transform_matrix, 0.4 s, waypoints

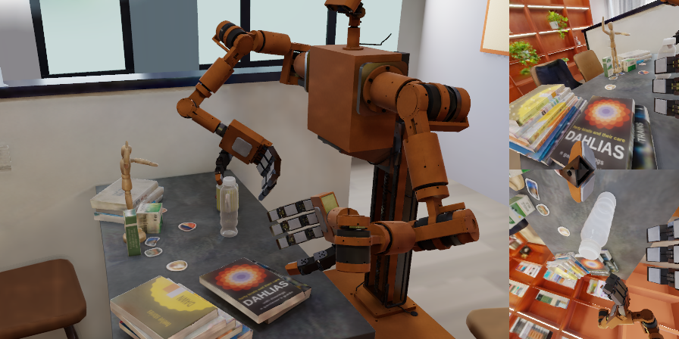R 395 -51 166, 74 53 -41, 47 -85 -24, 106, tips -130 -34 145, -215 -155 117, -193 -187 114, -164 -212 102. L 406 425 149, 93 1 -37, 12 -95 29, 121, tips -132 38 143, -217 178 106, -191 208 105, -161 232 94. Camera 847 1412 761, -32 -88 -34, -94 34 0
right matrix: 0.476 0.475 0.740 0.395 0.015 -0.846 0.533 -0.051 0.879 -0.243 -0.410 0.166; gripper: 0.106; thumb: -0.130 -0.034 0.145; index: -0.215 -0.155 0.117; middle: -0.193 -0.187 0.114; ring: -0.164 -0.212 0.102
left matrix: 0.346 0.123 0.930 0.406 0.316 -0.949 0.008 0.425 0.883 0.291 -0.367 0.149; gripper: 0.121; thumb: -0.132 0.038 0.143; index: -0.217 0.178 0.106; middle: -0.191 0.208 0.105; ring: -0.161 0.232 0.094

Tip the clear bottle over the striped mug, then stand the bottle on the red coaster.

right matrix: 0.480 0.476 0.736 0.408 0.017 -0.845 0.535 -0.028 0.877 -0.244 -0.414 0.144; gripper: 0.105; index: -0.213 -0.154 0.119; middle: -0.192 -0.186 0.115; ring: -0.162 -0.211 0.103
left matrix: 0.347 0.123 0.930 0.406 0.316 -0.949 0.008 0.425 0.883 0.291 -0.369 0.149; index: -0.216 0.178 0.107; ring: -0.160 0.232 0.094
